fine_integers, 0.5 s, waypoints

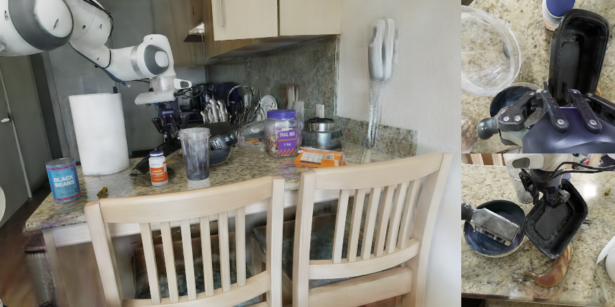R 683 37 110, 3 -7 -100, -11 99 -7, 31. Camera -178 -560 325, 88 39 -26, 39 -92 -5
68348,3660,10973,-1732,31076,-1127,3134

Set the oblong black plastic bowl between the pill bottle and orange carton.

68055,3635,11322,-1759,31045,-1129,3200
